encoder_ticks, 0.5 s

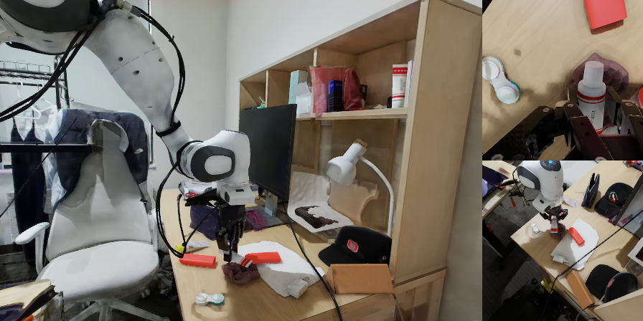R joints 6 22 -3 -122 2 144 61, 568 25 68, -2 0 -100, 86 51 -2, 32. Camera 240 -503 426, 55 82 -14, 83 -56 2
2111,2302,2015,655,2073,3687,2748,32

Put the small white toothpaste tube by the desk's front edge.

2175,2235,1995,498,2087,3790,2972,0
